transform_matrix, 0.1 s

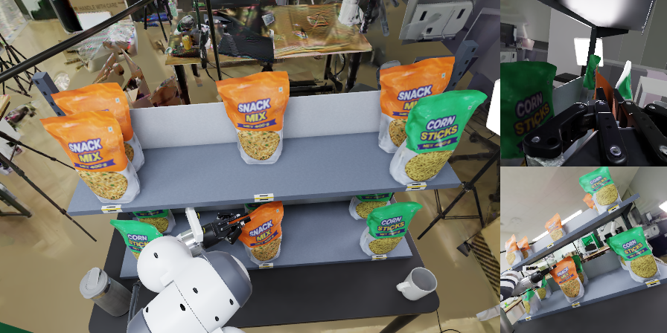R 499 76 298, 46 -89 6, -88 -45 14, 13. Camera -7 -1 1182, 64 6 -77, 4 -100 -5
matrix: 0.091 -0.885 0.457 0.499 0.118 -0.446 -0.887 0.076 0.989 0.135 0.064 0.298; gripper: 0.013

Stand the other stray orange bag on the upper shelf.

matrix: 0.099 -0.885 0.455 0.494 0.109 -0.445 -0.889 0.073 0.989 0.137 0.052 0.304; gripper: 0.000
